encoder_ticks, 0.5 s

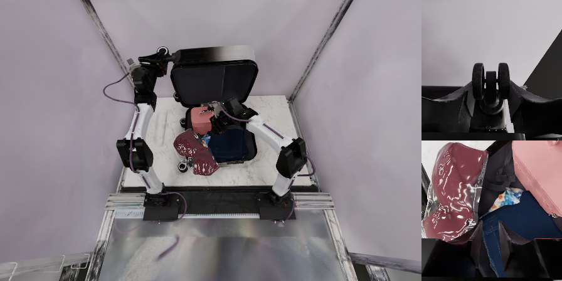R joints 35 102 92 -37 -28 -7, 323 23 216, 21 74 -64, 84 -47 -27, 27. L joints 1 104 101 18 9 -88, 561 249 494, 95 -15 26, -26 -2 96, 47. Camera -169 13 963, 50 3 -87, 0 -100 -3
2449,3208,3090,1629,1731,1973,27,2058,3236,3201,2258,2156,1041,47

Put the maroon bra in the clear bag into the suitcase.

2516,3256,3189,1439,1679,1738,43,2057,3234,3199,2263,2153,1044,37
